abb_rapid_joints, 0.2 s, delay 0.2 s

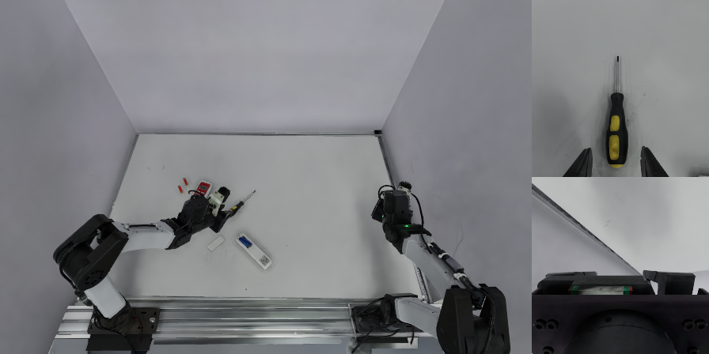R joints 3 68 34 -11 23 21, 324 -451 123, 67 -36 -65, 48 88 -1, 60. L joints -39 102 43 23 1 -1, 349 115 63, 61 -52 -60, -64 -77 2, 40. Camera -116 -25 964, 56 -1 -83, -1 -100 0
T_ROB_R: MoveAbsJ [2.7,68.4,34.1,-10.5,23.4,21.1], vmax, fine, tool0;
T_ROB_R: g_MoveTo 60.2;
T_ROB_L: MoveAbsJ [-39.0,102.4,43.4,22.7,1.0,-0.5], vmax, fine, tool0;
T_ROB_L: g_MoveTo 39.7;

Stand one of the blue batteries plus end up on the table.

T_ROB_R: MoveAbsJ [2.6,68.5,34.1,-11.1,23.0,21.1], vmax, fine, tool0;
T_ROB_R: g_MoveTo 59.9;
T_ROB_L: MoveAbsJ [-39.0,100.7,43.1,21.7,0.6,-0.7], vmax, fine, tool0;
T_ROB_L: g_MoveTo 40.2;
